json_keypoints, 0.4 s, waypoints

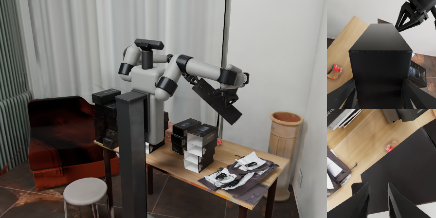R 433 -236 360, 13 33 -94, 60 72 33, 22. L 478 6 440, 0 -86 -50, -84 -28 47, 52. Camera -1144 -1067 969, 72 61 -34, 65 -76 0
{"right": {"points": [417.6, -275.6, 472.8, 420.0, -251.8, 353.3, 445.6, -221.1, 367.5]}, "left": {"points": [477.8, 109.9, 500.5, 447.8, -3.8, 457.0, 508.7, 16.2, 423.2]}}

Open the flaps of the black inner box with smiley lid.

{"right": {"points": [371.7, -227.3, 503.1, 394.0, -221.5, 382.0, 424.0, -178.0, 402.9]}, "left": {"points": [477.8, 110.0, 500.5, 451.0, -2.7, 455.2, 505.6, 15.3, 424.8]}}
